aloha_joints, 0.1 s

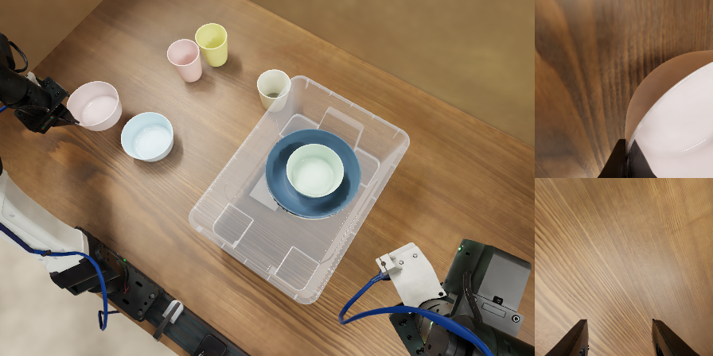R joints 8 76 70 -72 9 -54, 257 -240 203, 22 -13 -97, 84 -48 25, 40. L joints 59 111 79 -59 11 -22, 212 536 81, 17 -10 -98, 97 -14 18, 3. Camera 155 -39 755, 25 19 -95, 55 -83 -2
[1.037, 1.934, 1.387, -1.021, 0.191, -0.389, 0.03, 0.140, 1.329, 1.228, -1.260, 0.161, -0.937, 0.42]

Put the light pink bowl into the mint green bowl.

[0.905, 1.711, 1.415, -1.166, 0.174, -0.531, 0.00, 0.140, 1.329, 1.228, -1.260, 0.161, -0.937, 0.42]
